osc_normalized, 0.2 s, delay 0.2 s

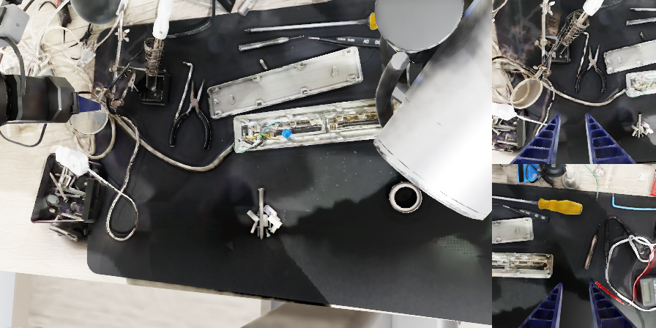R 332 -228 193, 37 7 -93, 11 -99 -3, 31. L 316 240 209, 22 -3 -97, -3 -100 3, 30. Camera 179 -209 696, 10 38 -92, 3 -92 -38

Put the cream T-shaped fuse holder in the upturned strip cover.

[-0.109, 0.095, -0.043, -0.027, 0.147, -0.045, 0.42, -0.072, 0.018, -0.010, 0.016, 0.111, 0.020, 0.43]
